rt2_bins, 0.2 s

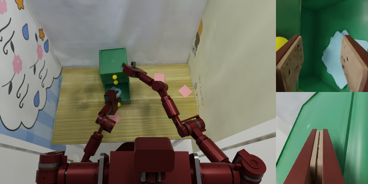R 651 128 232, 66 69 -31, 30 -62 -73, 0. L 501 178 103, 77 -27 -59, -63 -12 -77, 30. Camera -1 53 1313, 40 -1 -92, 0 -100 1

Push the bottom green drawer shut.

0 128 128 128 128 128 128 255 115 134 153 128 130 129 255
